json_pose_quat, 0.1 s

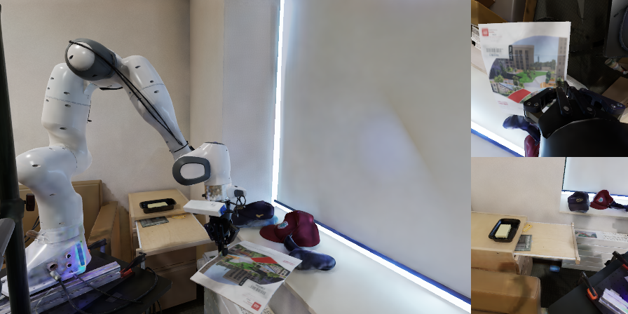R 229 -461 144, -3 -13 -99, 15 98 -13, 9. Camera -380 -806 543, 88 45 -13, 45 -89 2
{"arm": {"position": [0.229, -0.461, 0.144], "rotation": [0.012, -0.076, -0.995, 0.065], "gripper": 0.009}}

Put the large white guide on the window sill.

{"arm": {"position": [0.217, -0.509, 0.143], "rotation": [-0.002, 0.023, -0.997, 0.076], "gripper": 0.000}}
